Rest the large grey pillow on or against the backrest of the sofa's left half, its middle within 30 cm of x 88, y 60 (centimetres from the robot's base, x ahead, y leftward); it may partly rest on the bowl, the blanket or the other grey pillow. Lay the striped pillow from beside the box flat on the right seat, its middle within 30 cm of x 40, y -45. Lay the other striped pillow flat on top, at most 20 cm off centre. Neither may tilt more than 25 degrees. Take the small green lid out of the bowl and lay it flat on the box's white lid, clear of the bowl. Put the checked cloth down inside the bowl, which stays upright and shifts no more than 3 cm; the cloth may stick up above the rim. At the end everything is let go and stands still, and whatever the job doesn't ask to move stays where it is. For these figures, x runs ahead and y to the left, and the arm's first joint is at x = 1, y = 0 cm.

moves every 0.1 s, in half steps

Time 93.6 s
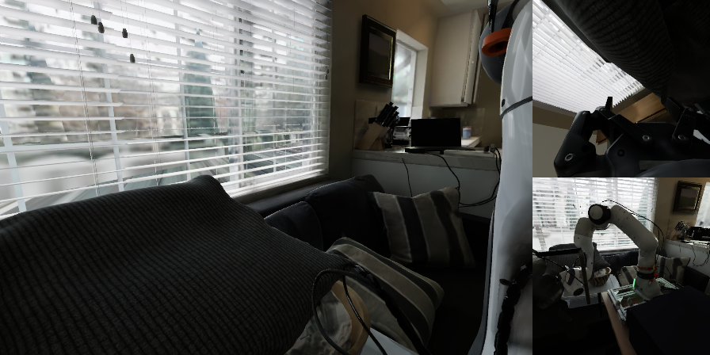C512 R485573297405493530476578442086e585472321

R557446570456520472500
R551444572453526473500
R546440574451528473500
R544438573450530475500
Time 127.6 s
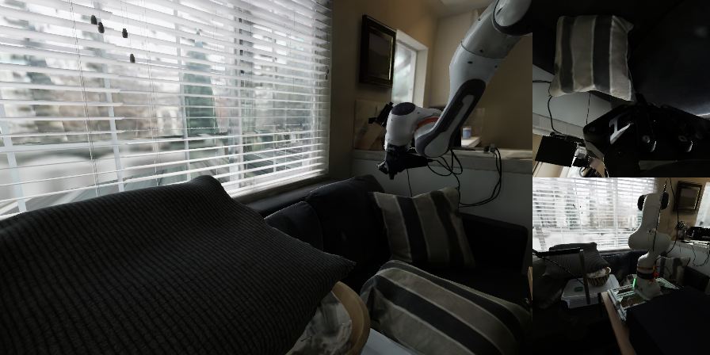C512 R633560523522578559403516517000e645447397

R572540616527516509500e517576580
R572542607527514509500e519578574
R570544597524510510500e519578570
R568546587522508509500e520576563
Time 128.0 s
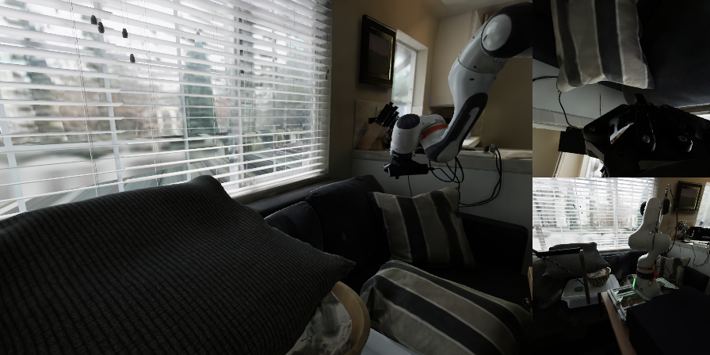C512 R646563537527569567405510528000e648455405

R565548577520506510500e521574557
R560546568516504508500e521570553
R554546558513502509500e520566545
R547544550512502508500e518562540
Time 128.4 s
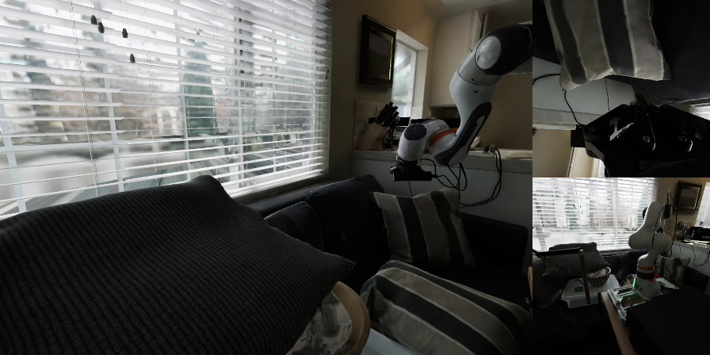C512 R657566546529563572406505534000e651462411

R540542542510500507500e516556535
R531540533506498505500e514550529
R521536526504496506500e510542525
R512532517502496505500e508534520
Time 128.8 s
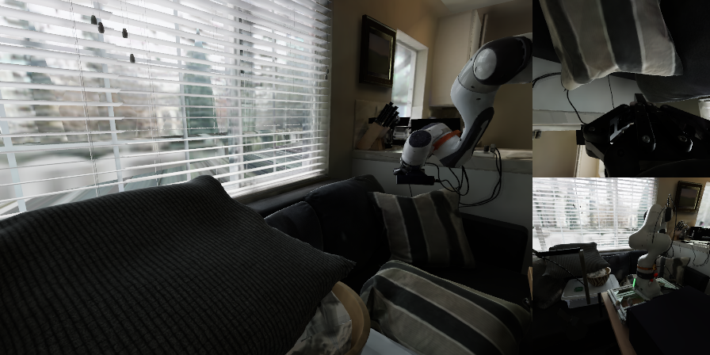C512 R663569550530559575407502536000e653467414

R504528511500496504500e504526515
R496526507496494503500
R494524504496494503500
R493524501496494503500
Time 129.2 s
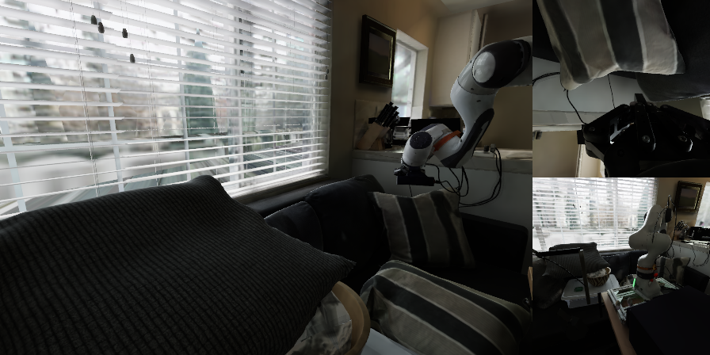C512 R664569551530558575407501537000e654468414

R494524499495494502500
R494524499495494502500
R496522500495496502500
R497514501
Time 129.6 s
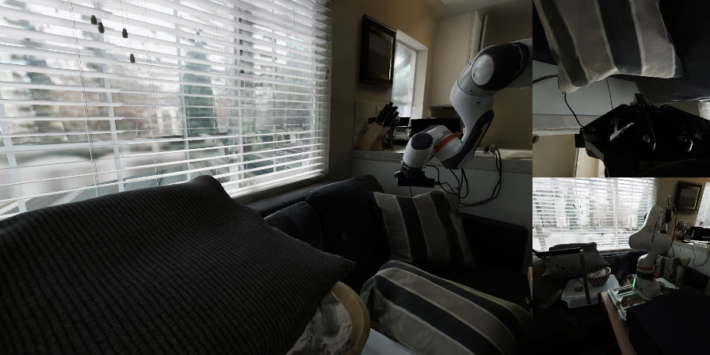C512 R663572551528560575406500535000e654469415

R497506501
hold
hold
hold
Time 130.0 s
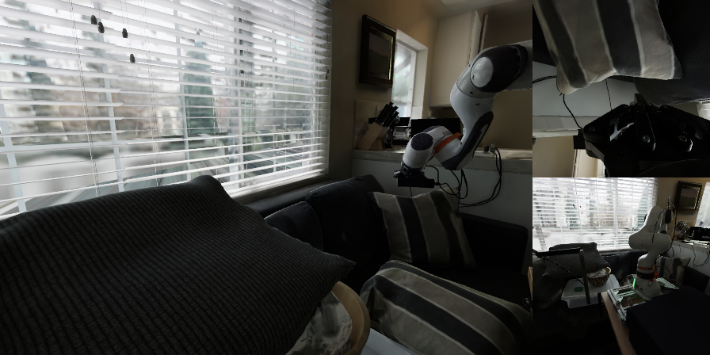C512 R663572551527560575406500534000e654470416

hold
hold
hold
hold
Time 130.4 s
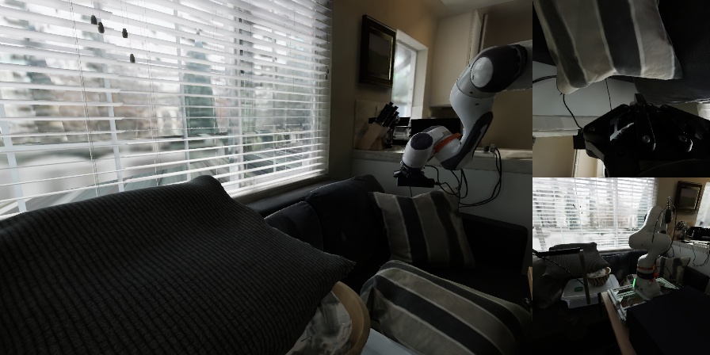C512 R663572551527561575406500534000e654471416

R506520519
R515540538
R522560560497502501500
R519556556
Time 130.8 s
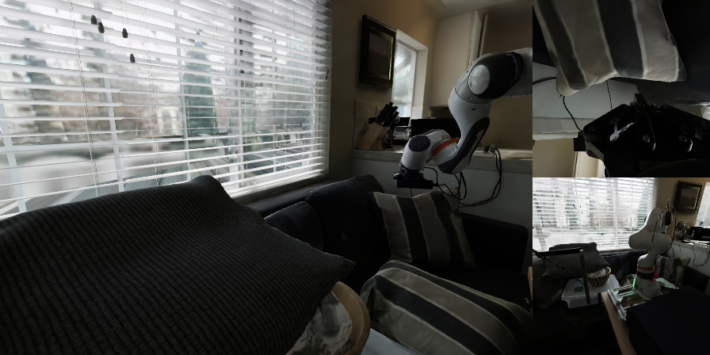C512 R664576555529561573407501536000e654475418

R521562566
R520564572501502503500
R520566581500502504500
R518554567
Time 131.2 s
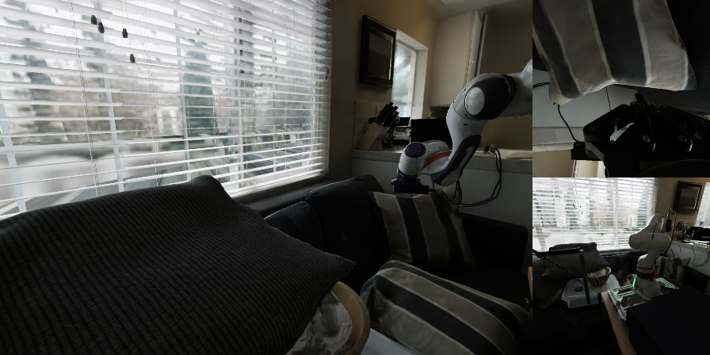C512 R666585563528563572407501536000e657489422

R524560570
R530562570
R528554565503506499500
R525556553503506499500
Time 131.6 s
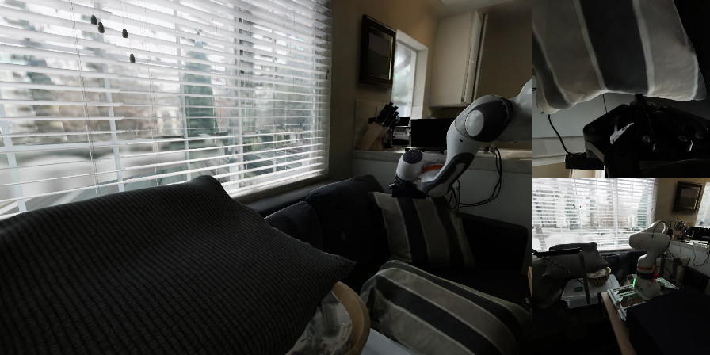C512 R667592569527564572406501535000e661503424

R524558541504508500500
R519554516504508500500
R513552495504508500500
R512538486503508499500
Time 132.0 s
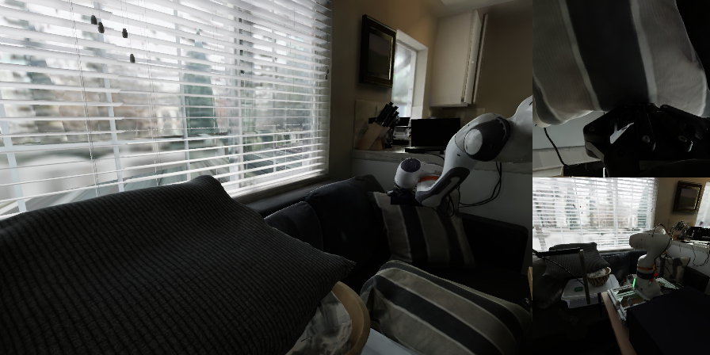C512 R667601572527565571406500535000e662517424

R507522486504508500500
R505514485504508500500
R503518481502506501500
R501522476499506502500
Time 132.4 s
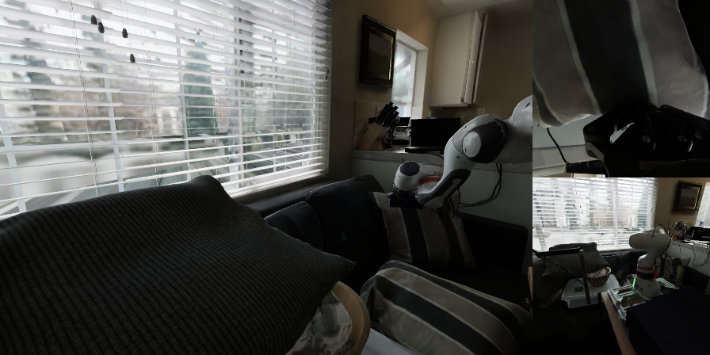C512 R668603571529563572407501536000e661517424

R499524470499506502500
R496528467496506503500
R496532462496506504500
R495536460496506504500
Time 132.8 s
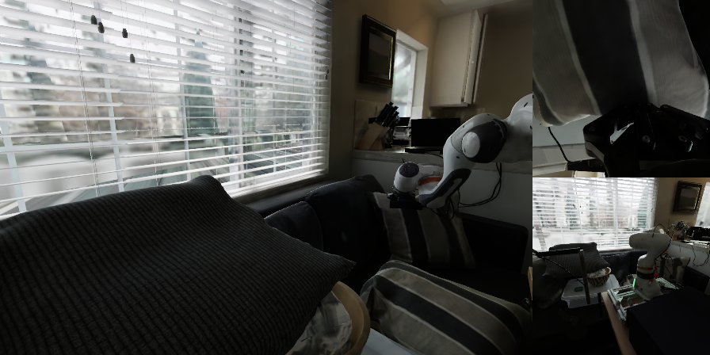C512 R667603570529562573407501536000e660516424

R494538457493506505500
R493540454493506505500
R493544452493506505500
R491546451493506505500
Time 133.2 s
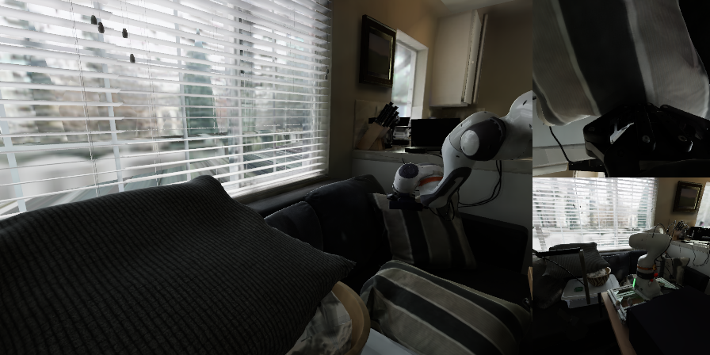C512 R666604569530562573407501537000e659514424

R490548448493506505500
R490550448493506505500
R489554446490506506500
R487556445490508506500
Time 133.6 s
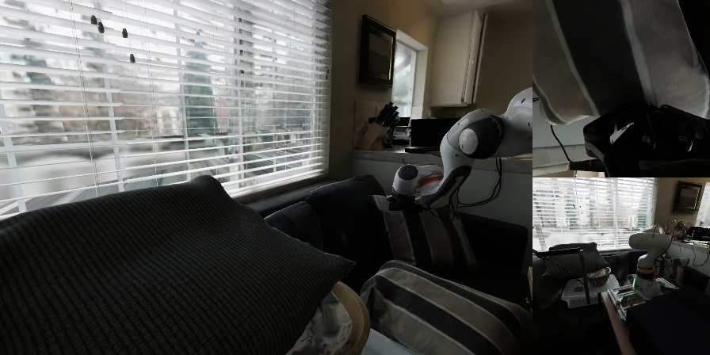C512 R665605567530562573407501538000e658512424

R486558442490508506500
R484560441490508506500
R484562438490508506500
R482562437490508506500
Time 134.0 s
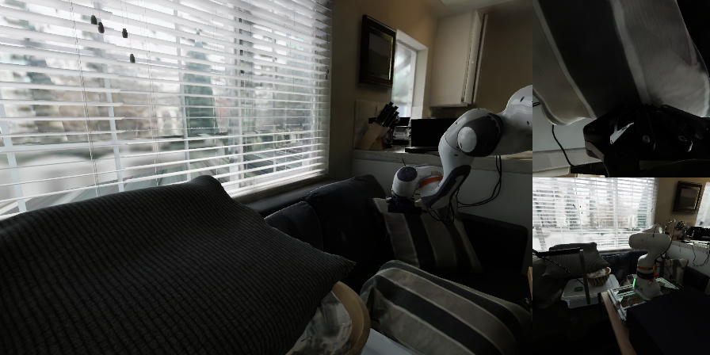C512 R664608565530563571408501538000e656511425

R480562437491508505500
R476562435491510505500
R475558437491510505500
R474550440494514504500
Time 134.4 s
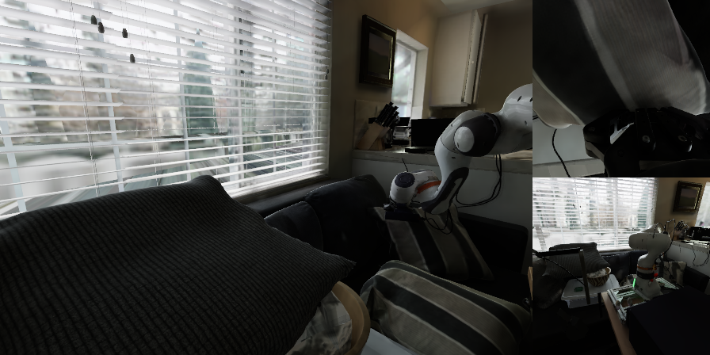C512 R659615559529567569408500539000e654510425

R473538446495516502500
R470526447496516500500
R466518443496518500500
R468480438497518501500
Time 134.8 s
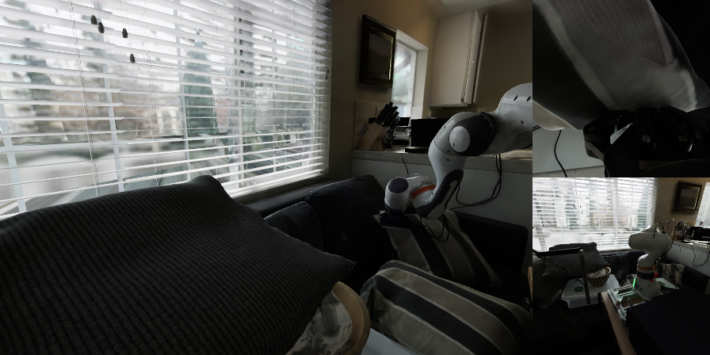C512 R652622553530569566409500542000e650510424

R472444430498516499500
R476418426499514497500
R481402421499512493500
R479414421499506484514
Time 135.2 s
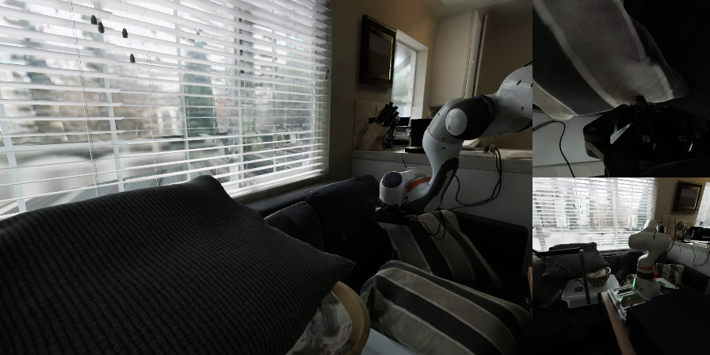C512 R645616547532570564411499545000e644499424

R474432421498500477512
R466458425498494468527
R460476431499488462517
R456488440500482455533
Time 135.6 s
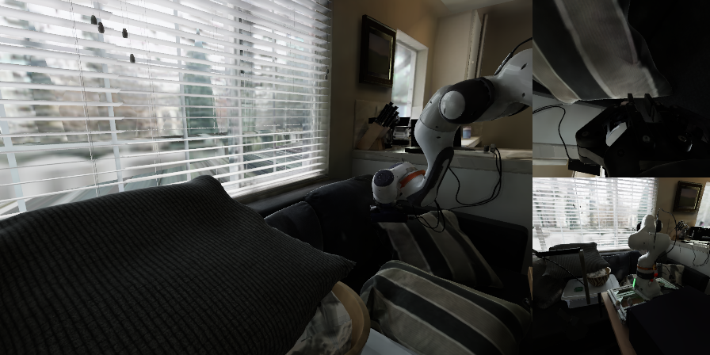C512 R637610539538566565409514539027e636488420

R455494447500478451524
R456494454501476449532
R458494459501474449522
R460496464501472449531
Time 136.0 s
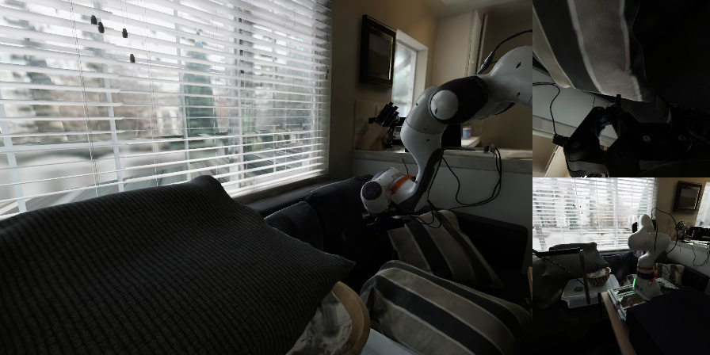C512 R628612533543558569410535527062e626488417

R462500468499472448522
R468506471500472446523
R472510475501472449517
R482506482503478462507
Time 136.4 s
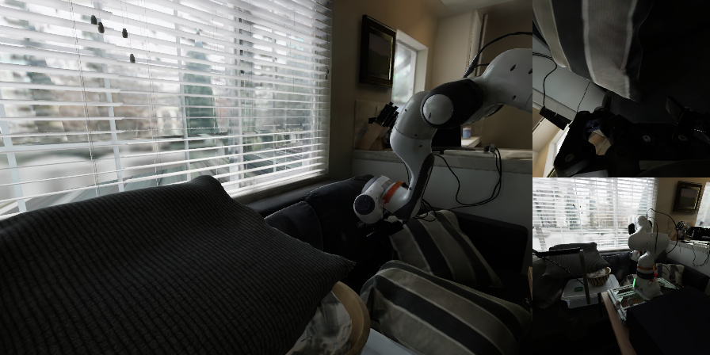C512 R621614528546549574418556514087e618491414

R491508487502480465500
R496506489503480466500
R498506490502482468500
R499502493503486475500
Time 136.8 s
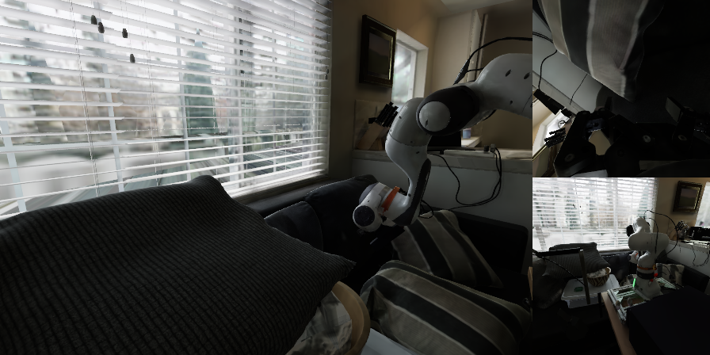C512 R620616526546543577426567507087e614494413

R497502492504486478500
R496500494504486478500
R497502492503484475500
R498506490504484473500
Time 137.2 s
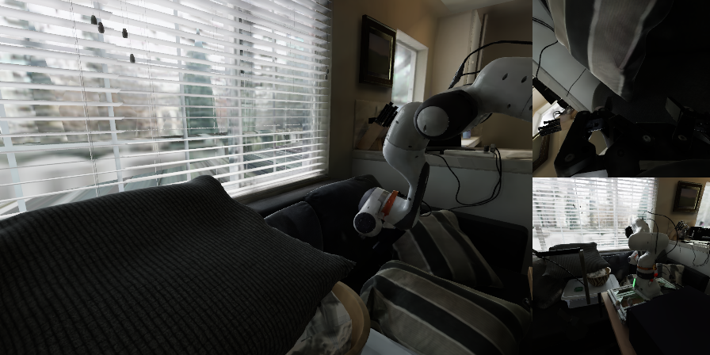C512 R619618525545540580433574502087e612496412

R497502492504486478500
R498498495505490485500
R499494497504494491500
R500490500505496494500
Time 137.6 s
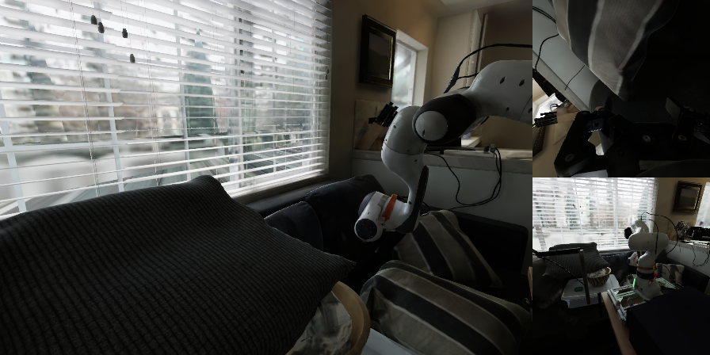C512 R619620524545537581437578499087e611498411

R502488501506496496500
R500488500506496496500
R501492498
R500496496
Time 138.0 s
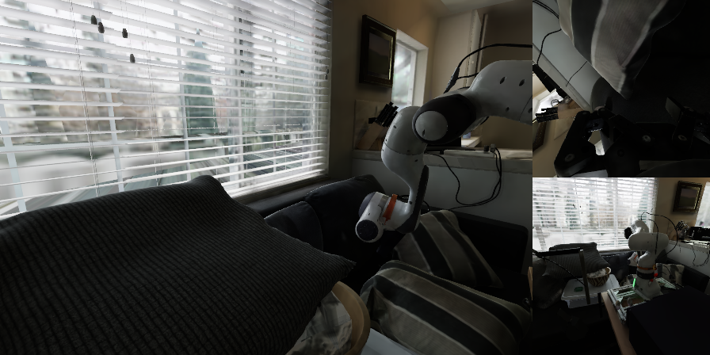C512 R619618525545535583440580499087e611498411

R498498495
R498500495
R497498496
hold
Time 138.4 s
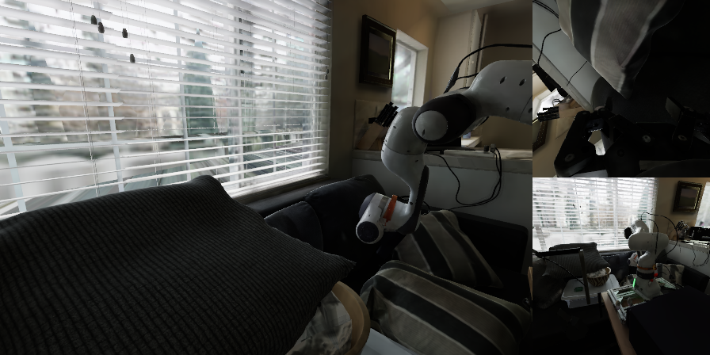C512 R619619525544534583439579500087e611498411

hold
hold
hold
hold
hold
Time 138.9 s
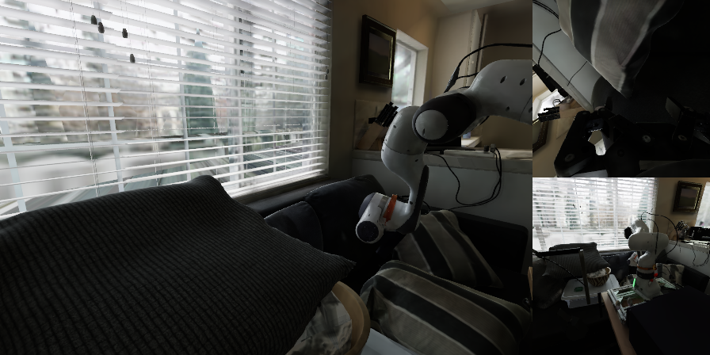C512 R619618525544534583439579500087e611497411

hold
hold
hold
hold
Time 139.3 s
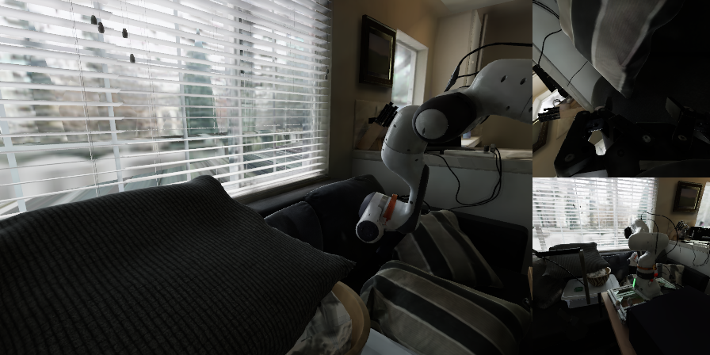C512 R619618524544534583439579500087e611497411

R518492513495504515485
R534480526489510530485
R549470537485514544474
R557462543482514549484
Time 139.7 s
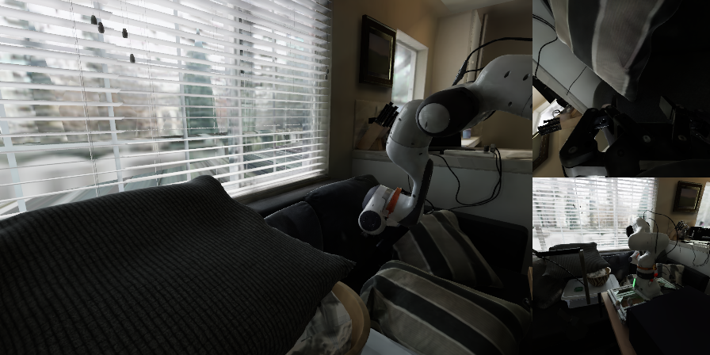C512 R622616527544540581431573501072e614494413

R558460544481514553472
R551462541482514554481
R546466538482514554475
R540470540484514555485
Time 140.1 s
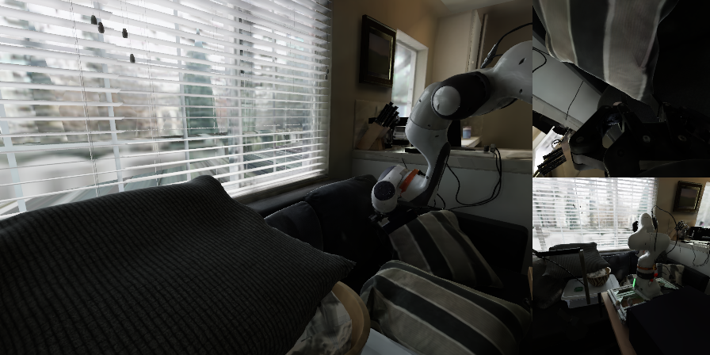C512 R634608534536559572414551502038e630485417

R538472545484516555472
R536474549484516555481
R538480559485514553471
R539486566485512553477
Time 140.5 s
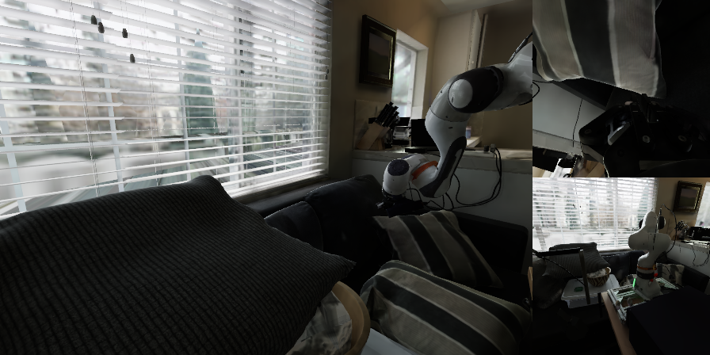C512 R642603539526573564404526509008e644482420

R541506576487508549487
R543524586489506546500
R535538582492504539500
R531560587495504533500
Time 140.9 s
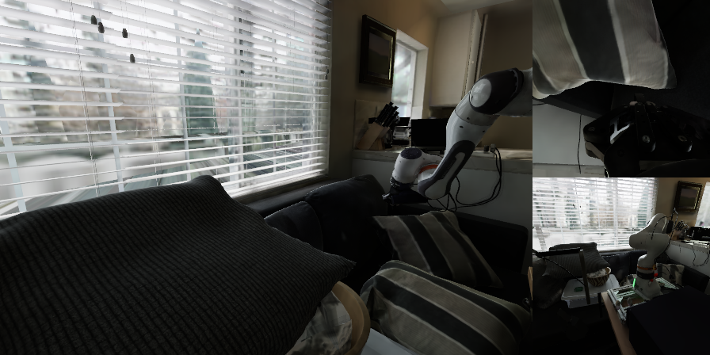C512 R649602547512581557401506513000e661488422

R530574588497504528500
R525574581498506521500
R519584574500504513500
R516590566503504508500
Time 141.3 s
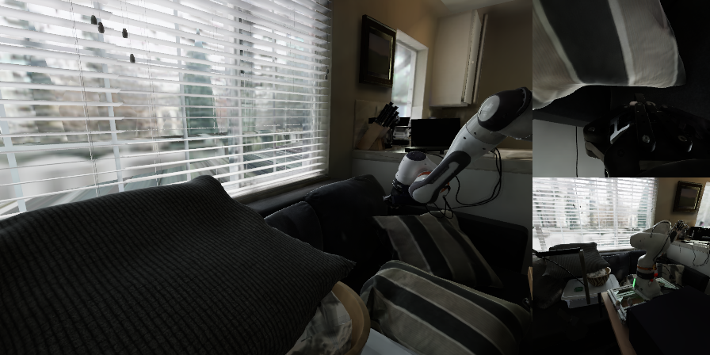C512 R652609555504584555401496515000e668503423

R508592551500504504500
R505590536498504504500
R500582513496506503500
R495572497492506503500
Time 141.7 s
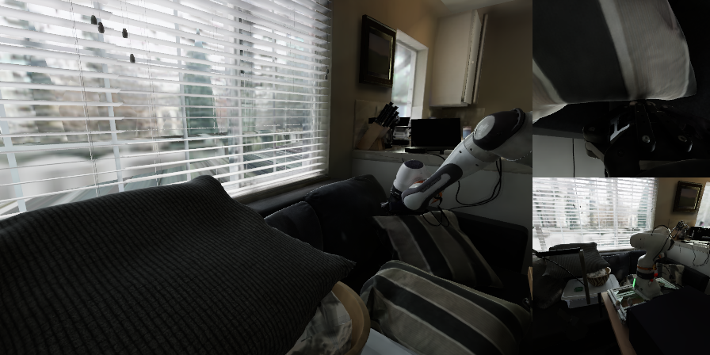C512 R651619558503585553402493516000e667516423

R488564483488506501500
R483556476486506502500
R479552465481508502500
R473558455476508504500
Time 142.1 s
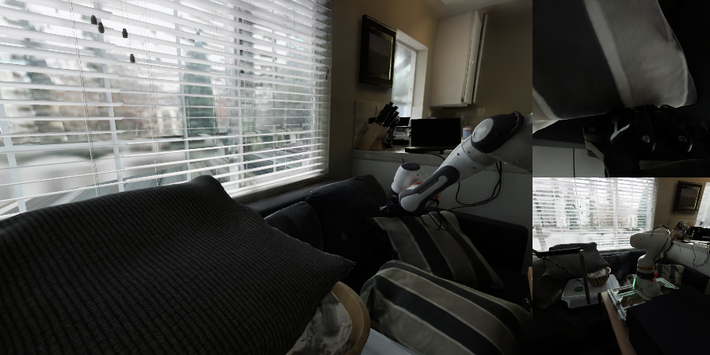C512 R649623556503587549402493519000e666518423

R467562446473508505500
R463560439472506506500
R465550440473506505500
R467542439474506503500e479488503
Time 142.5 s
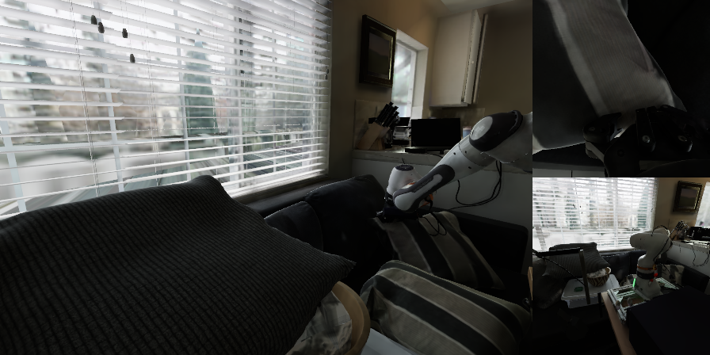C512 R643630548503593537403493523000e664517423

R470532443476506499500e478478505
R470520443477504497500
R487478454486496484500
R502442465494490475500
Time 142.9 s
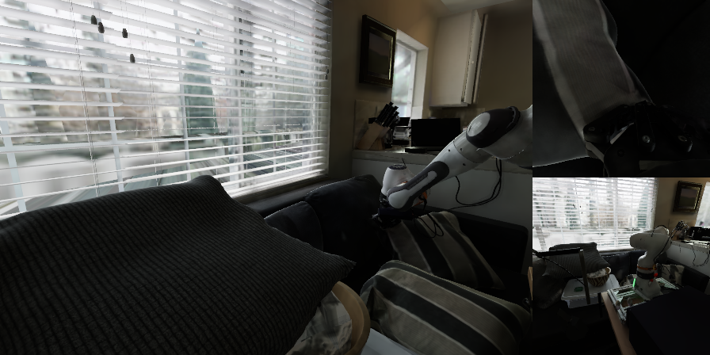C512 R636630542503596529403496523000e662513424

R515416469502486465500
R523402471504484460500
R520414463506482456514
R517432457507482454505
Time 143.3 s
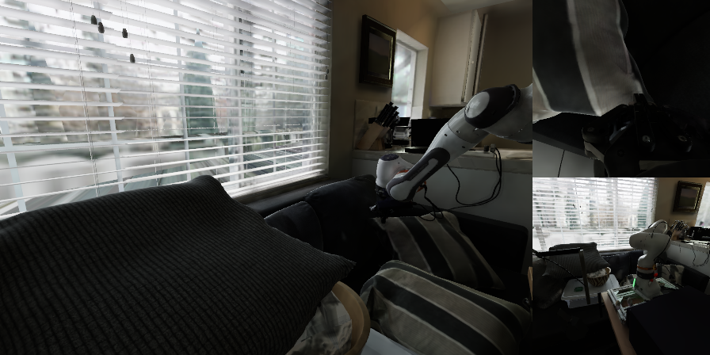C512 R635617541516593535401512511007e658498424

R507458450508480453512
R497474447510480453500
R490488448510478453517
R484494450512478453509
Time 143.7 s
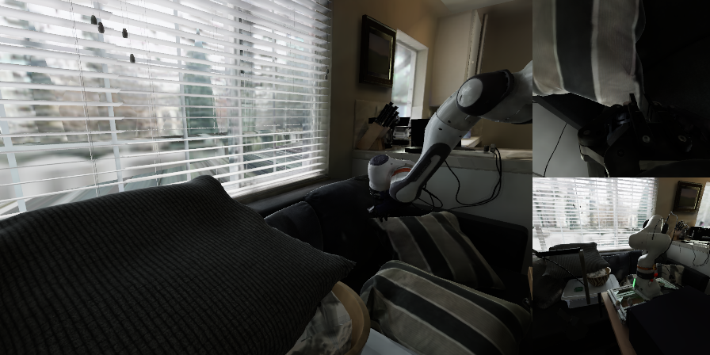C512 R632613534530585542406534499021e649488422

R483496454512478453517
R479496456514478453510
R477496460514476453517
R477496462515476452509
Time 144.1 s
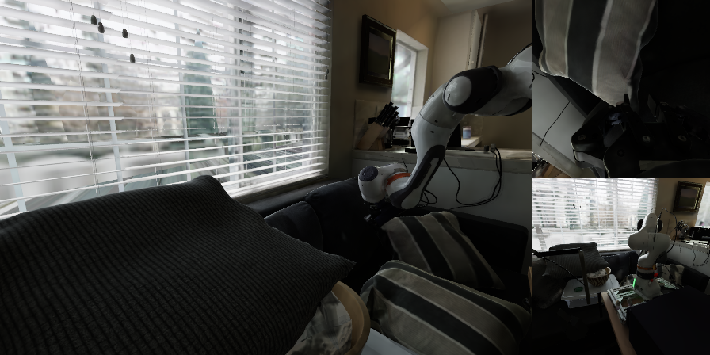C512 R626614527542574552417555489040e637485419

R476500463515474452518
R475504465516474454510
R472510466516474454519
R473518469516474454511
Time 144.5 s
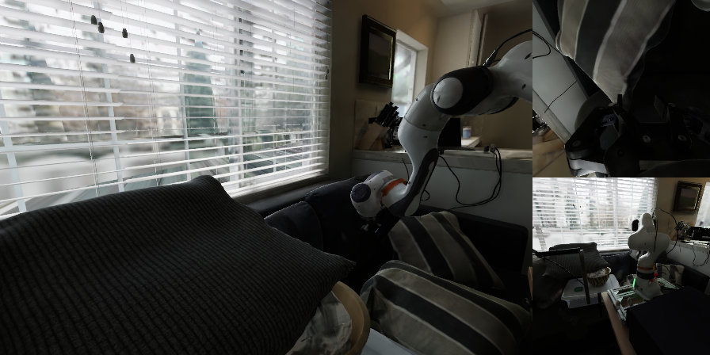C512 R621614521549560563434573482060e625485416

R473528473515474456520
R475534479515476461511
R480536486514480467510
R491528496511488478500
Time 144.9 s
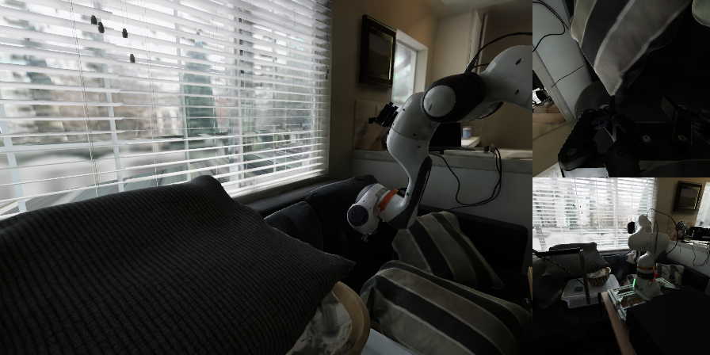C512 R616618516551547572452585479076e617489413

R493524501509490482511
R496520504508490484511
R493520505508490484508
R492522503508492484500
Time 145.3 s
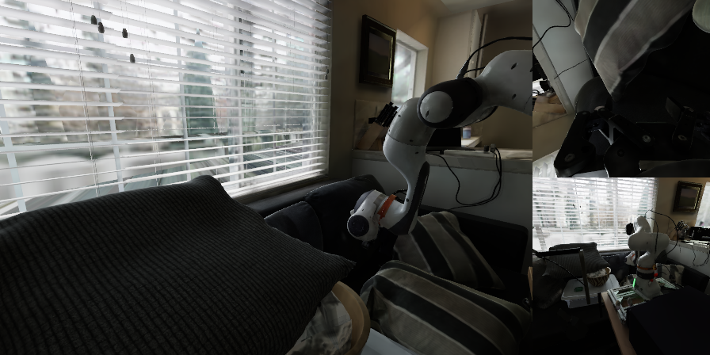C512 R615619514551542575459589479087e614492412

R490522502508492484500
R487524503508490484500
R488522505507490486500
R494518508507494490500
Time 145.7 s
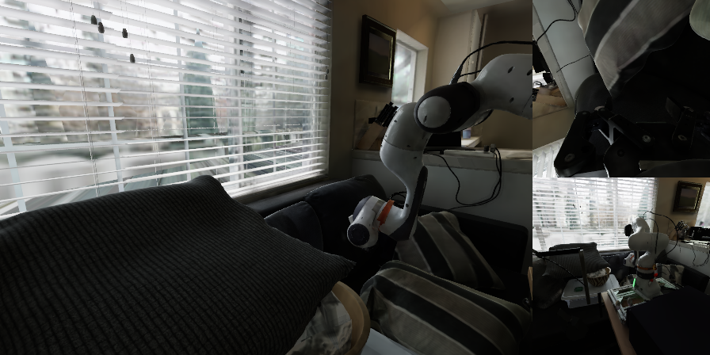C512 R614621513550538578465591479087e611494411

R498514513505496494500
R499512515506498496500
R501510516506498496500
R499510515505498498500
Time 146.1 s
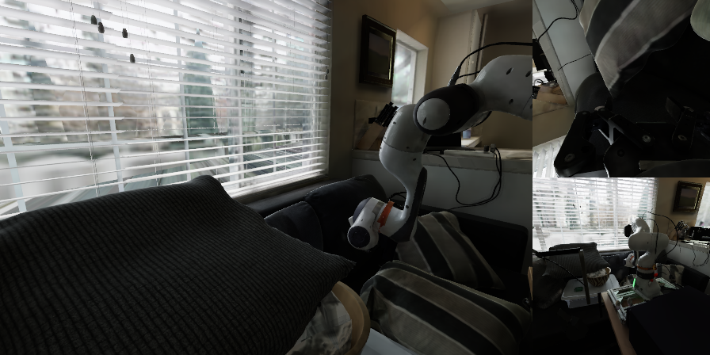C512 R614621513550536579466592479087e610495410

R498512513
R496512509
R497508505
R498504504
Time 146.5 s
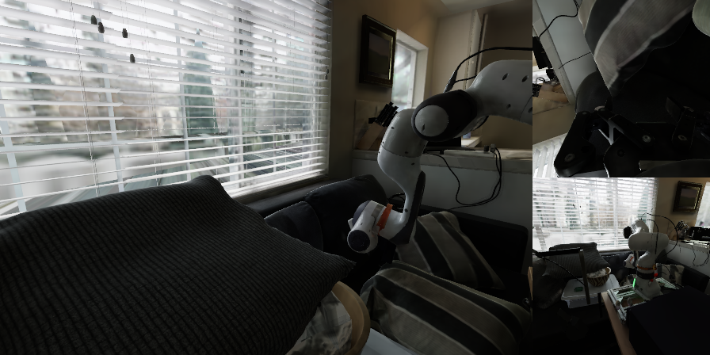C512 R613623514549534580467593481087e609498410

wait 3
R502498496
R502498496
R502498496
R502498496
R502498496
R502498496
R502498496
R502498496
R502498496
R502498496
R502500496
R502500496
R503500495
R503500495
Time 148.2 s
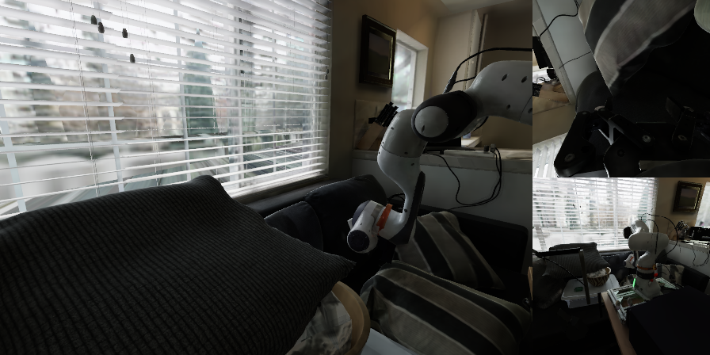C512 R613623515549534580467593481087e609498410

R502500496
hold
hold
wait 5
R517506524504502504500
